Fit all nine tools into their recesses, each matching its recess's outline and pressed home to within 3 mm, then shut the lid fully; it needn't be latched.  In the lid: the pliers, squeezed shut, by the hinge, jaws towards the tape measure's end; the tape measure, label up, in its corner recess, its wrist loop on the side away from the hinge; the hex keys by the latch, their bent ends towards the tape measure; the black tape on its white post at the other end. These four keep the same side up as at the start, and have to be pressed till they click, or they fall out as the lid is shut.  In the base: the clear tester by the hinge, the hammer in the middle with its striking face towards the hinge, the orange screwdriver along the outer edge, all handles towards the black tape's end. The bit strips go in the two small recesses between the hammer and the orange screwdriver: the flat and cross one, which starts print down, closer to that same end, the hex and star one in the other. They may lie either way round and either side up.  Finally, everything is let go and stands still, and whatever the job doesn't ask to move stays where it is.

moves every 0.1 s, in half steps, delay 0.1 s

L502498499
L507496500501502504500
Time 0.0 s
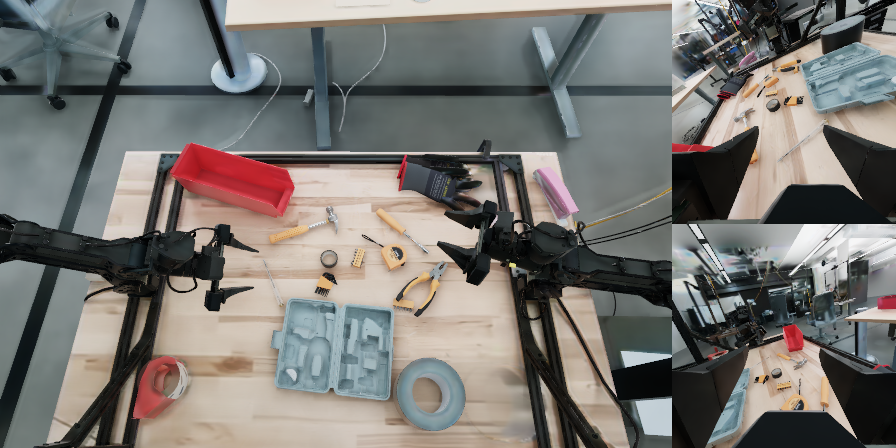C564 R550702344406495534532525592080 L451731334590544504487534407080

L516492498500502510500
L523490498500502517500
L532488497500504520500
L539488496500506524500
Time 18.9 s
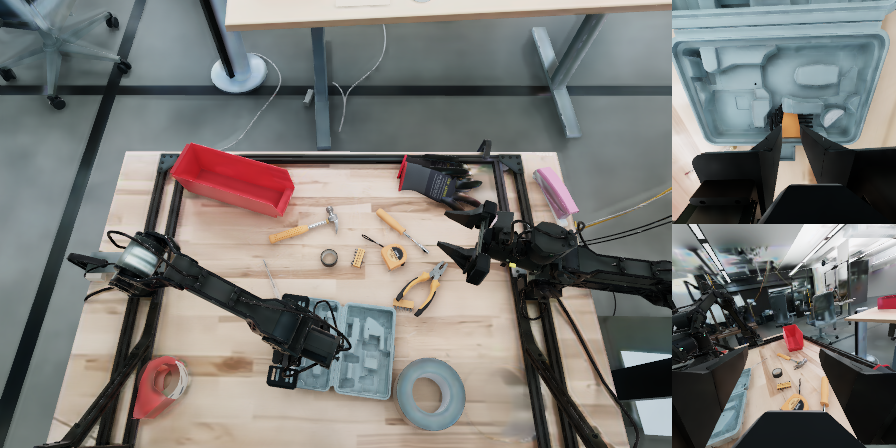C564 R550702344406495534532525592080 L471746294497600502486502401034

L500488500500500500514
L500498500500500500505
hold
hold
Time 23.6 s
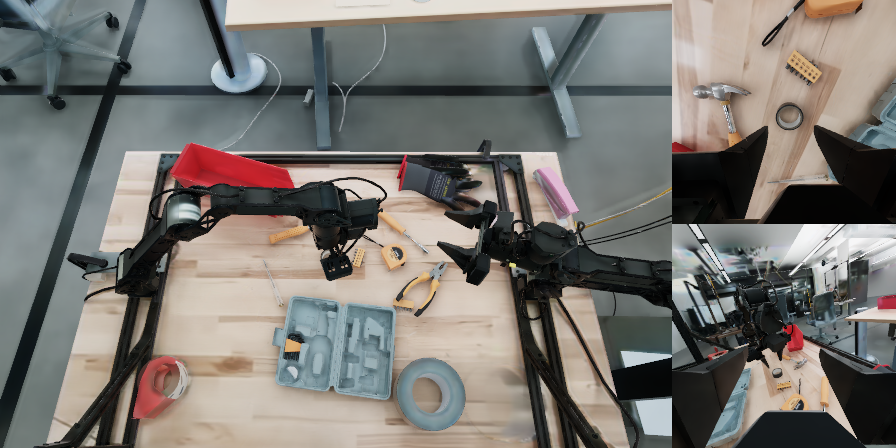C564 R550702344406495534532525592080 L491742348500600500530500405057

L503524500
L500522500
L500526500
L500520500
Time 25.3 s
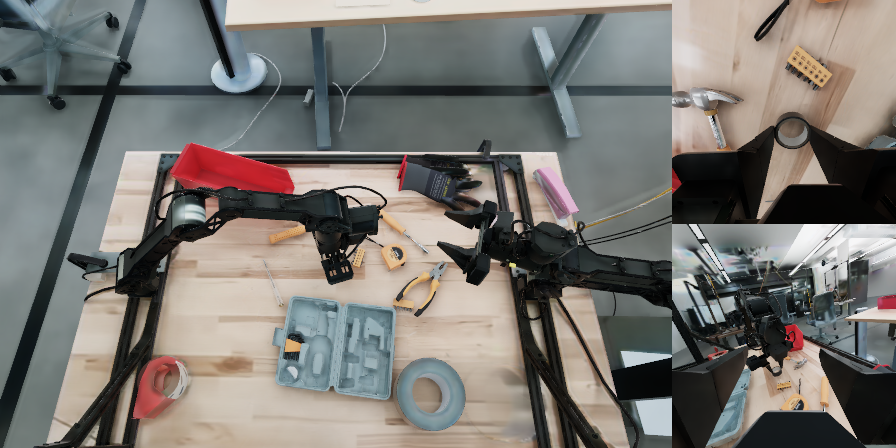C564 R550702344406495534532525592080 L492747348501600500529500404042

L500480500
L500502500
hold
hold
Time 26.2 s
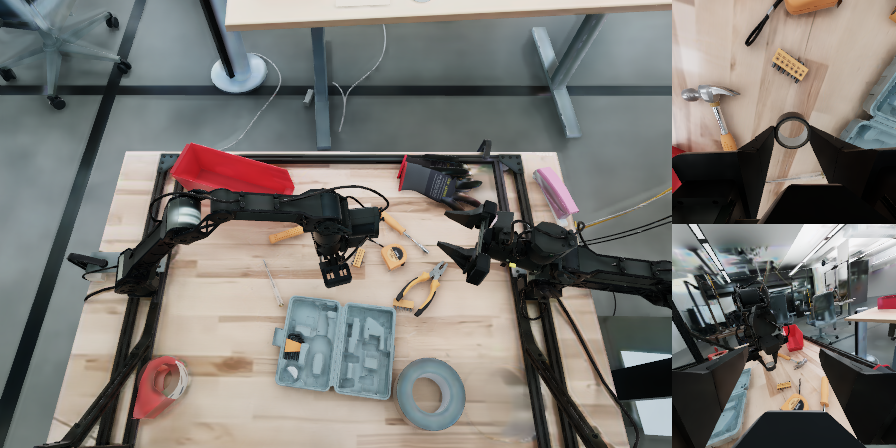C564 R550702344406495534532525592080 L492741340500600500521500402042

L463502302500562500490
L441504298500564500490
L424504309500564500490
L415506334500558500490
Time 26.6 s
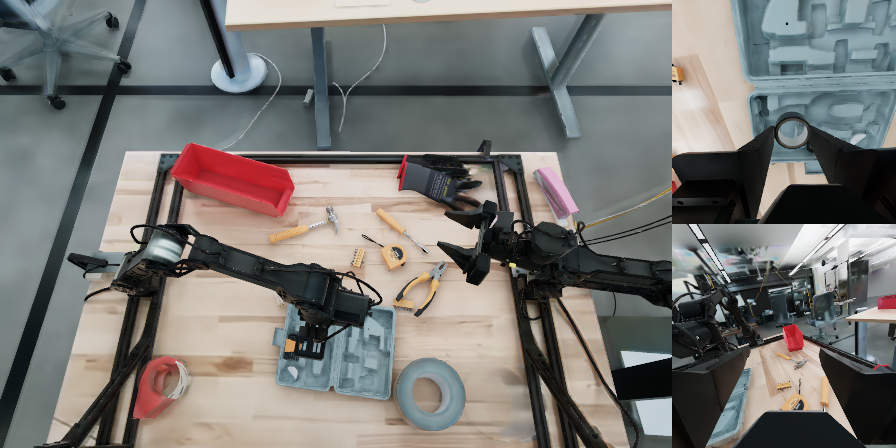C564 R550702344406495534532525592080 L484742302500600500479500402042

L425502376500546500490
L451502429500528500490
L478502474500512500490
L498500497
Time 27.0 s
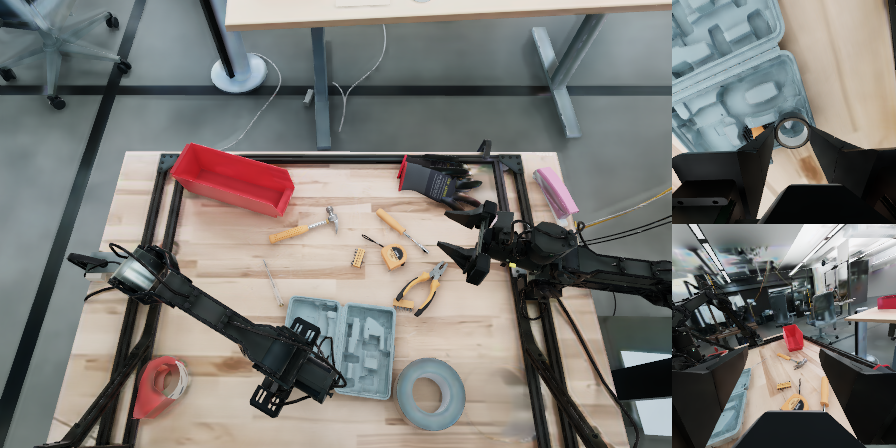C564 R550702344406495534532525592080 L471742280500600499453500412042

hold
hold
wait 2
L499506498
L497512500500500497490
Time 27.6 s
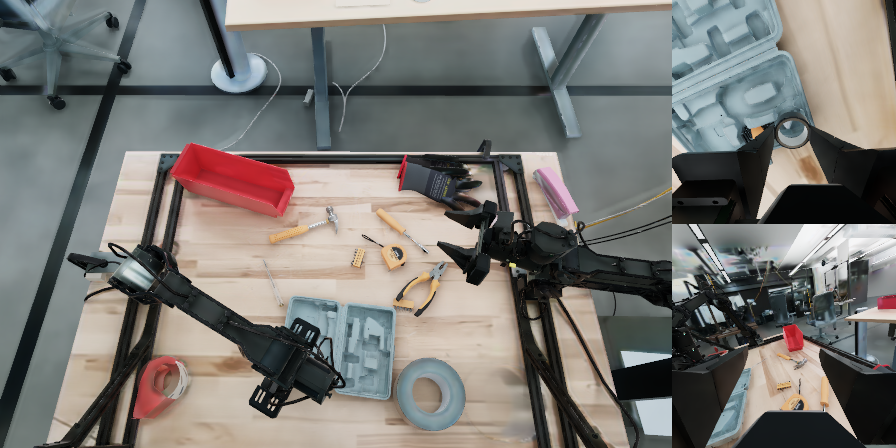C564 R550702344406495534532525592080 L471742280500600499453500412042

L497516500
L498520501
L502514499
L500514500
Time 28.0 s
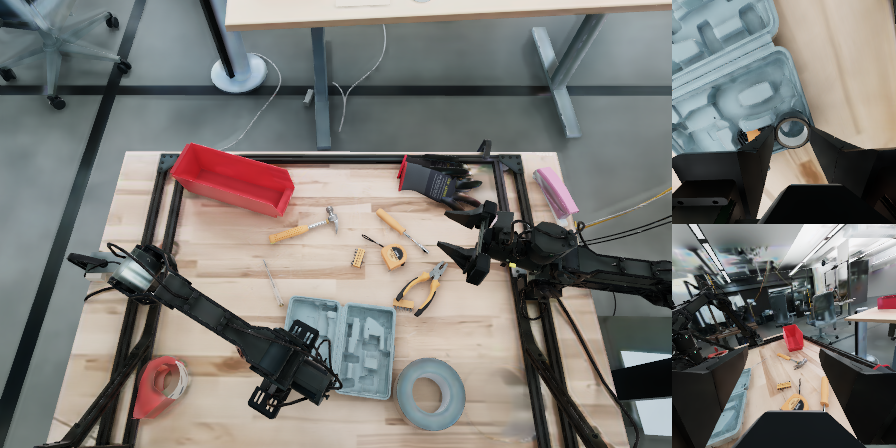C564 R550702344406495534532525592080 L471745280501600499452500412042

L500510500
L501506502
L503504500500500500514
L500502500500500500507
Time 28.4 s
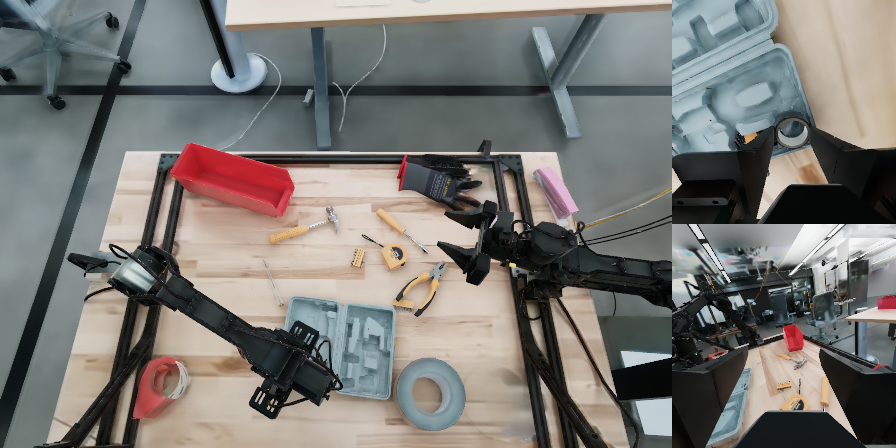C564 R550702344406495534532525592080 L471747280501600499452500412042

hold
hold
L500498500500500500483
L501496502500500500483
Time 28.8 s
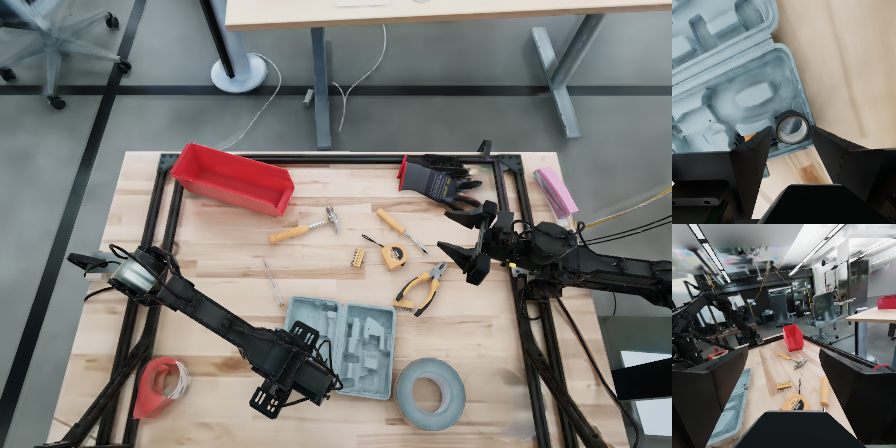C564 R550702344406495534532525592080 L471747280501600499452500412045

L501504502500500500490
L500510500
L500512500
L500512500
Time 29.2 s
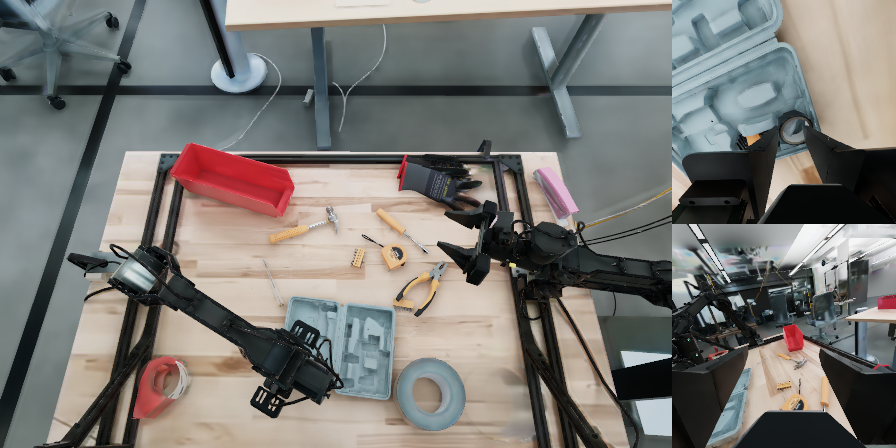C564 R550702344406495534532525592080 L471748280502600499453500412032

L500512500
L498512501
L497508500
L497508500
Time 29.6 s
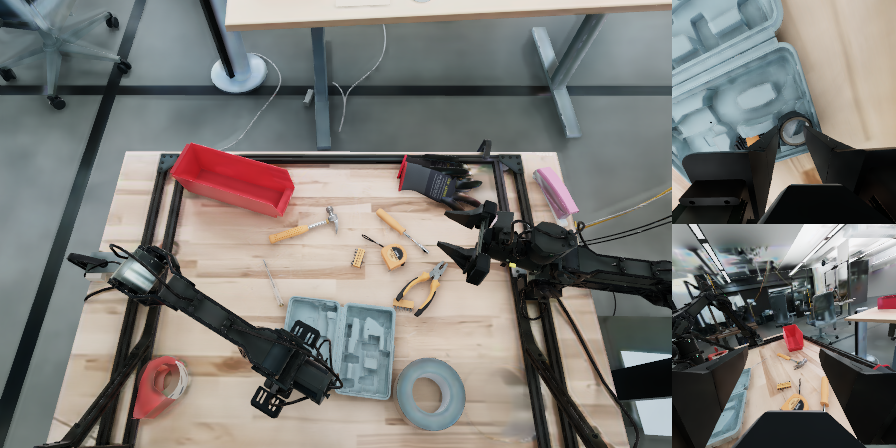C564 R550702344406495534532525592080 L471749280502600499453500412032

L498494501
L496480501
L497468500501498502483
L500458500500500500483
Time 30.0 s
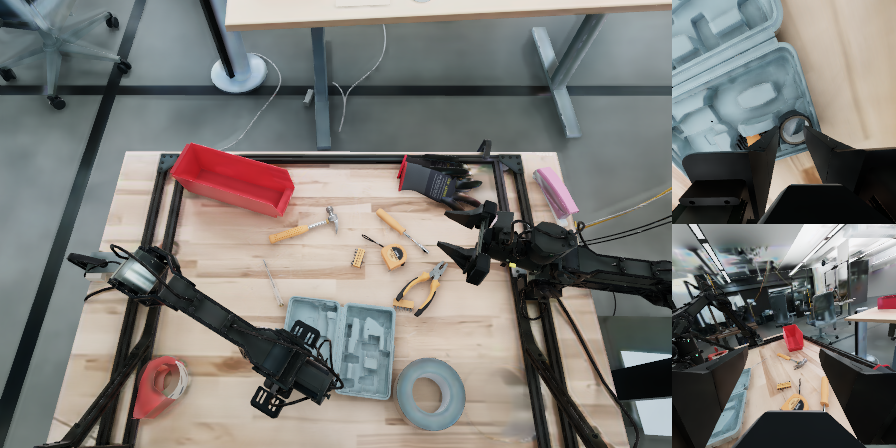C564 R550702344406495534532525592080 L471747280501600499453500412029

L500474500500500500490
L498492501
hold
hold
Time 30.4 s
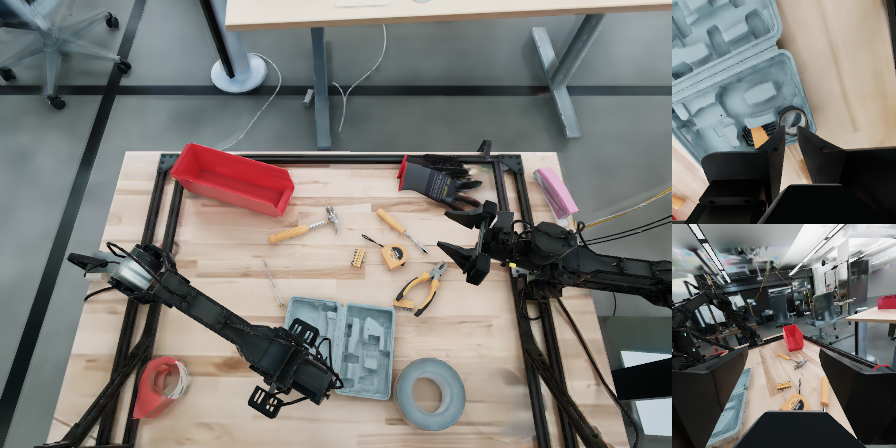C564 R550702344406495534532525592080 L471743280501600500453500412016

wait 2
L502508499500500500520
L500516497500500500520
L500520497500500500513
L499518498
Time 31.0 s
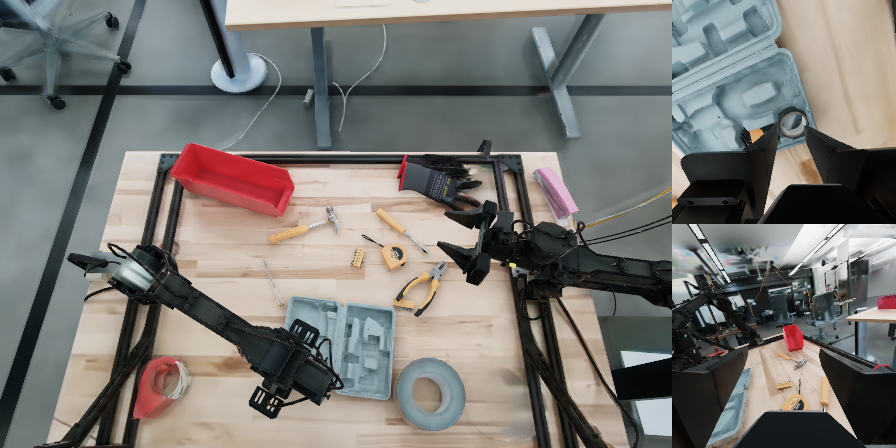C564 R550702344406495534532525592080 L471745280501600499453500412035

L502518499
L500516500
L500516500
L499518498
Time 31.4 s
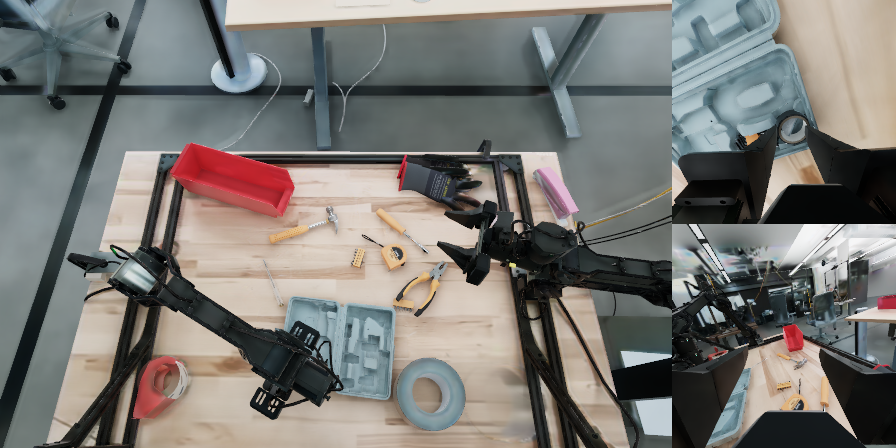C564 R550702344406495534532525592080 L471748280501600499453500412036

L500514500
L500512500
L498512501
L498510501
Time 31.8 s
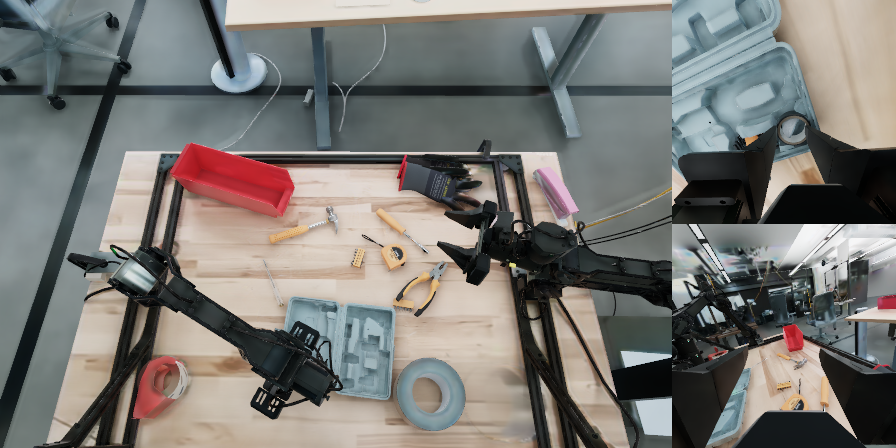C564 R550702344406495534532525592080 L471749280502600499453500412036

L498494501
L498478501
L498466501500500500485
L498456501500500500484
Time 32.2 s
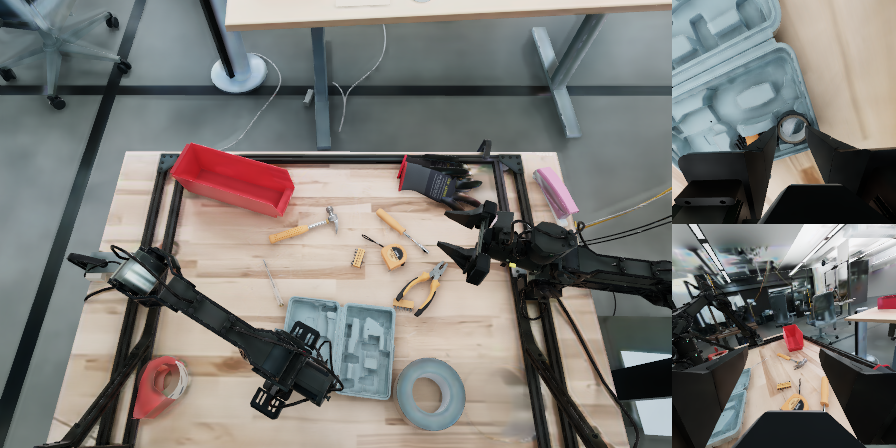C564 R550702344406495534532525592080 L471747280501600500453500412034

L500472500500500500490
L500490500
hold
hold
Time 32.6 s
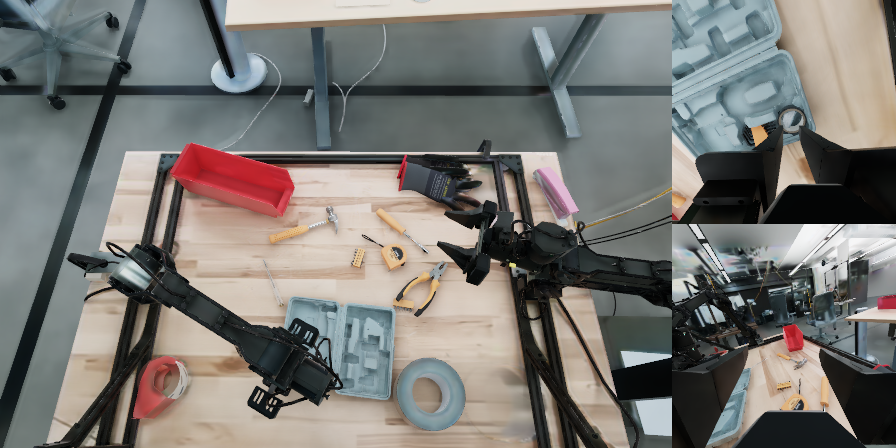C564 R550702344406495534532525592080 L471742280502600500453500412021

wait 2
L501500504
L502500516500504500500
L502498533500510500500
L503494549500516497500
L503496562502520496500
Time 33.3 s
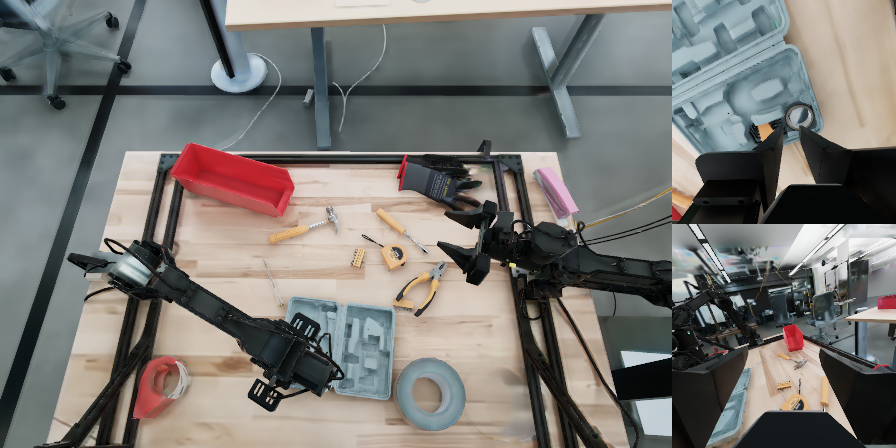C564 R550702344406495534532525592080 L471742284502600499449500414021

L501496573502522496500
L495496582502526496500
L491498590504528495500
L486500594505530496500
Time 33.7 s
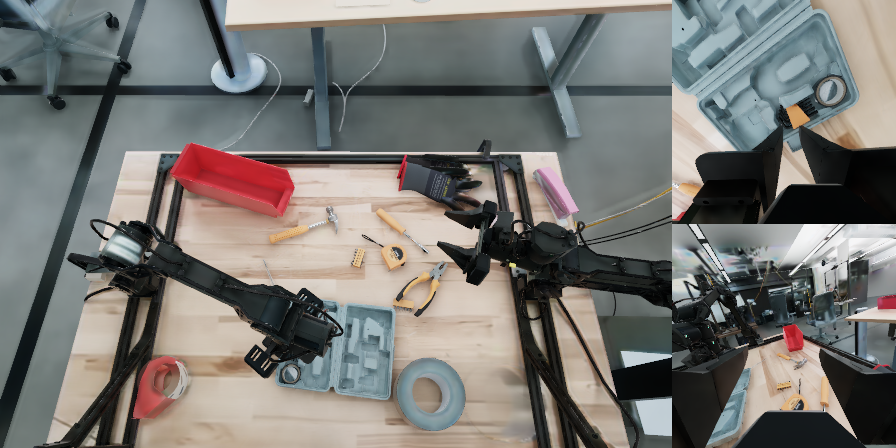C564 R550702344406495534532525592080 L471741299504600499436502423021

L481500593505530496500
L474502590506530495500
L469504587506530495500
L466506579508528497500
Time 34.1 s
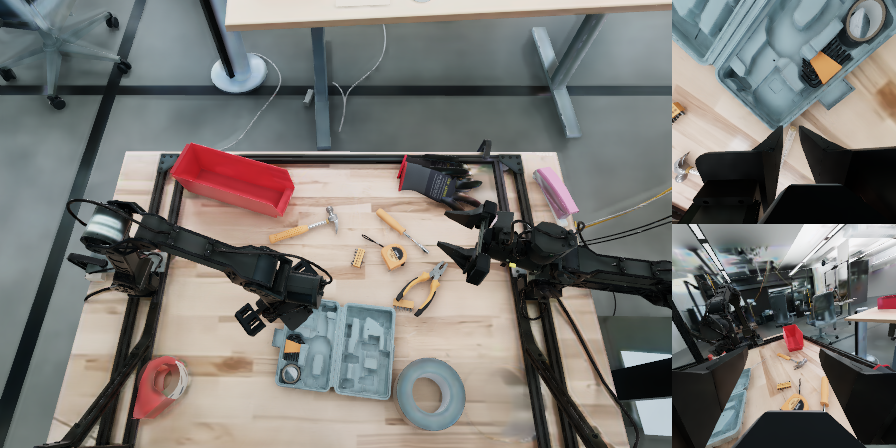C564 R550702344406495534532525592080 L467741317506600501421506439021

L464506570506526498500
L466506562506524498500
L466506552506522498500
L470506541504518499500
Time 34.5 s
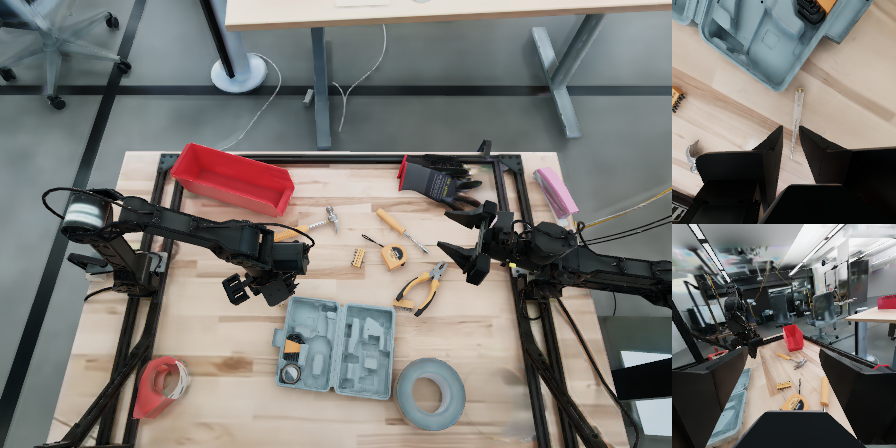C564 R550702344406495534532525592080 L460742330508600503412509454021

L479506530503514500500
L488504518502508499500
L496500508
hold
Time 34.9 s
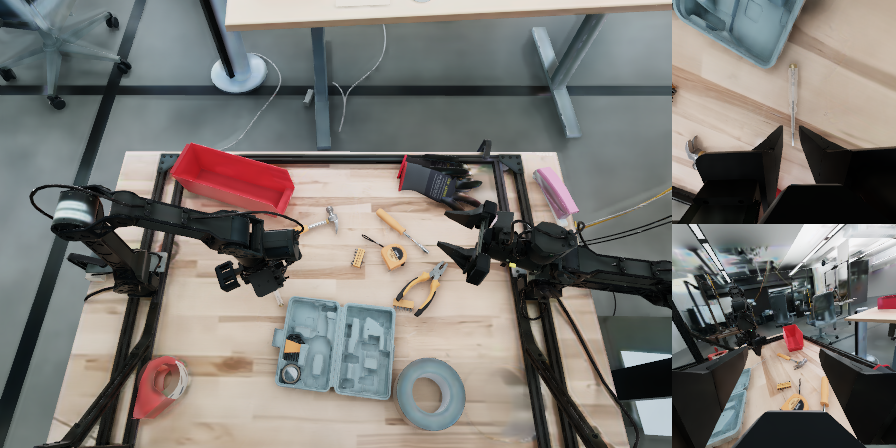C564 R550702344406495534532525592080 L456743336509599504408510462021

hold
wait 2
L498512501500500500495
L500524503500498500495
L500530503
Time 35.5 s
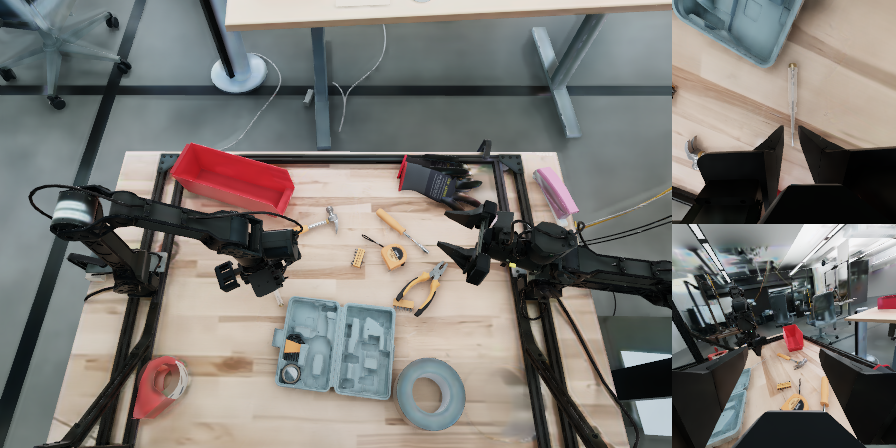C564 R550702344406495534532525592080 L456744336509599504408510462018

L501522502
L501524502
L500528500
L500526500
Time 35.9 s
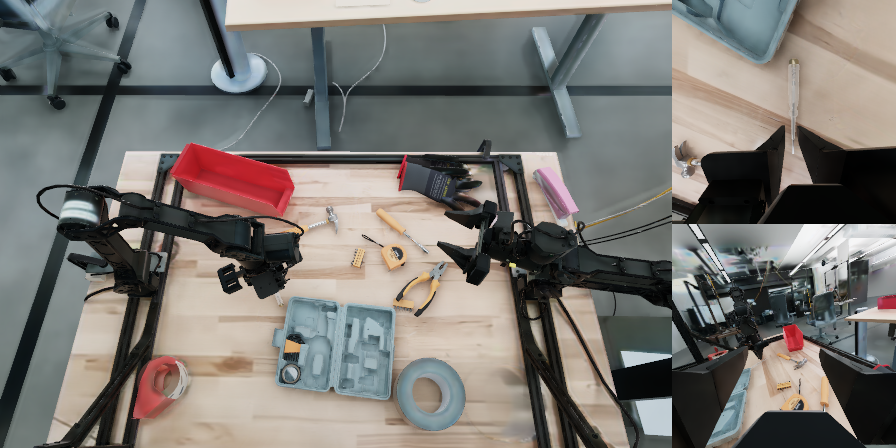C564 R550702344406495534532525592080 L456749336510599504409510461017

L501518502
L500516500
L502512499
L500508500
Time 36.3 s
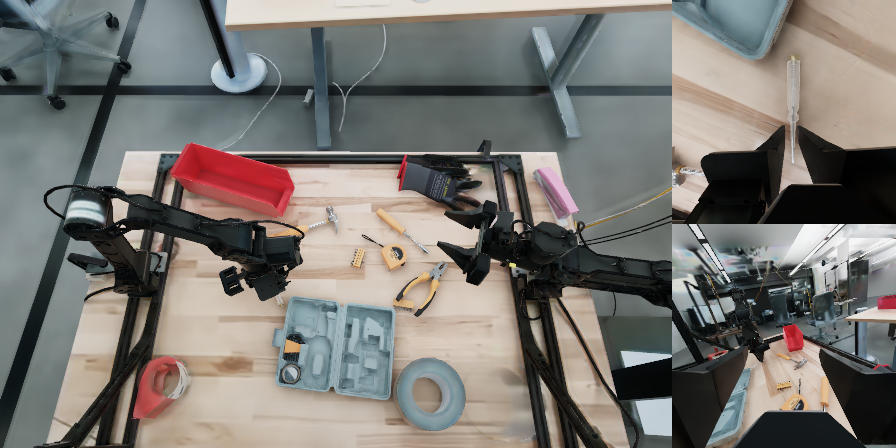C564 R550702344406495534532525592080 L456753336510599504409511461017

L500504500500500500484
L500502500500500500484
L502502499500500500493
hold
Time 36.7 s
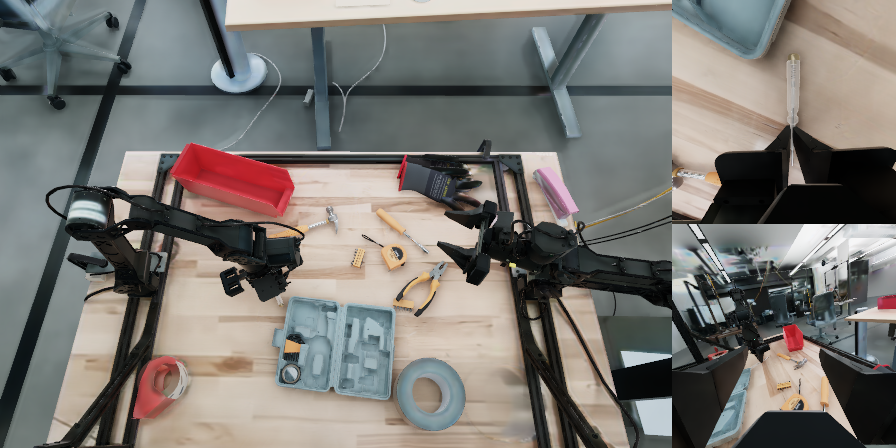C564 R550702344406495534532525592080 L456753336510599504409511461005

L500496500
L498492501
L500456500
L500420500
L500442500
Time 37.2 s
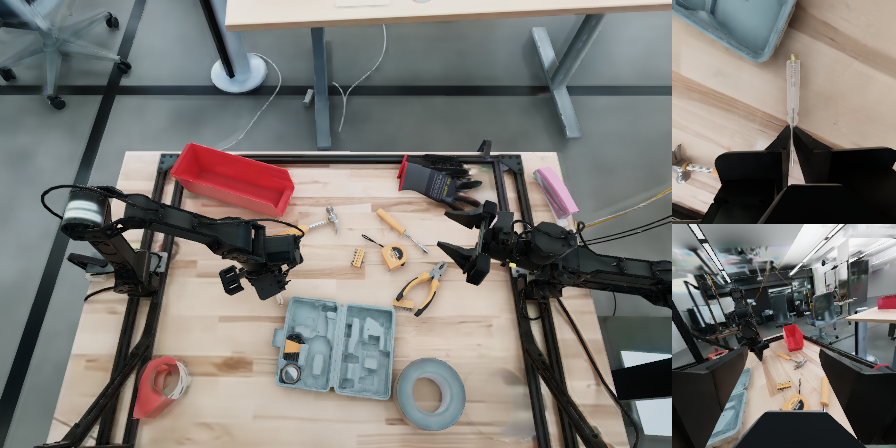C564 R550702344406495534532525592080 L456748336510599504409511461005

L500482500
hold
hold
hold
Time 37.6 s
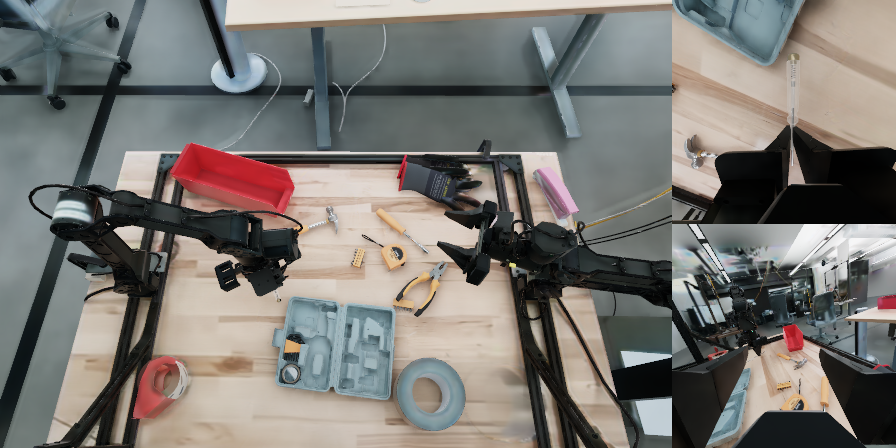C564 R550702344406495534532525592080 L456743336510599504409511461005

L506498498
L518494494500504500497
L535490487500508500497
L551486478500512500497
L561484468500516500497
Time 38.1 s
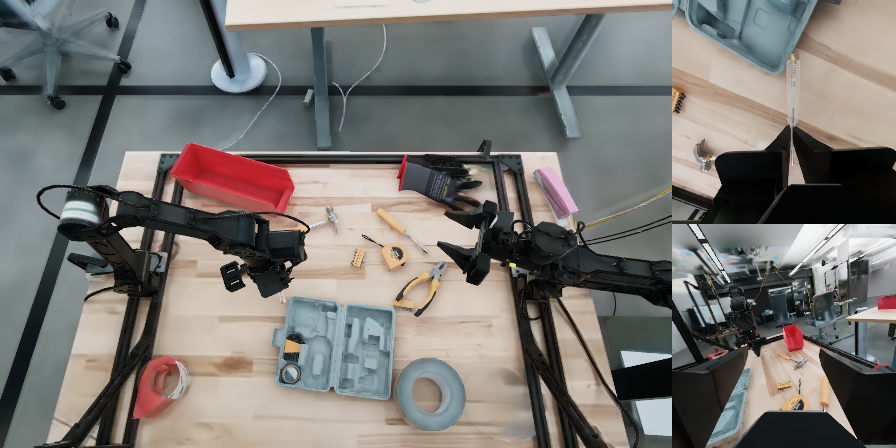C564 R550702344406495534532525592080 L460742334509599504407510464005

L572484460500518500497
L579484453500520497497
L582484443499522498497
L582488436500524500497
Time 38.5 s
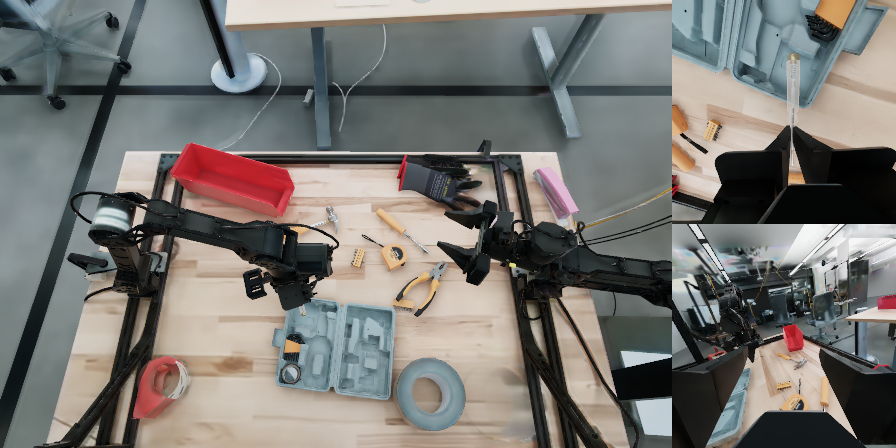C564 R550702344406495534532525592080 L475739326510599503404511476005

L578494431500524500497
L573500427500524500497
L567504425500524500497
L557506422500524500497
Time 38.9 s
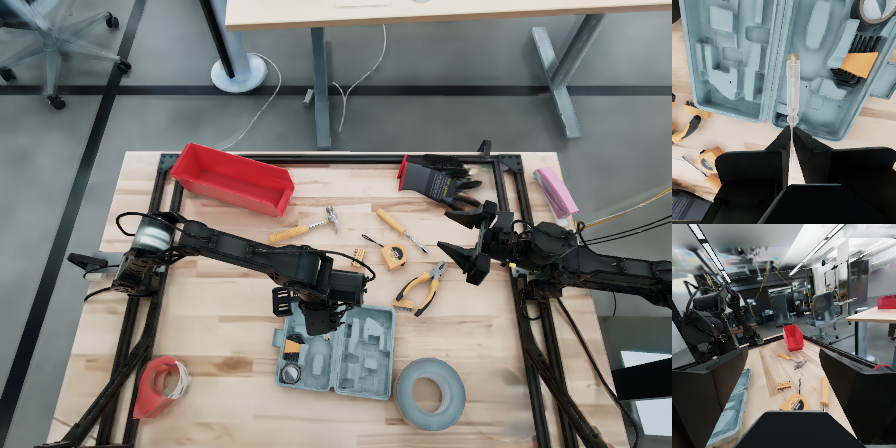C564 R550702344406495534532525592080 L490739312510599501401510492005

L548510426500522500497
L539512430499520498497
L528512440500516500497
L524510451502514499497
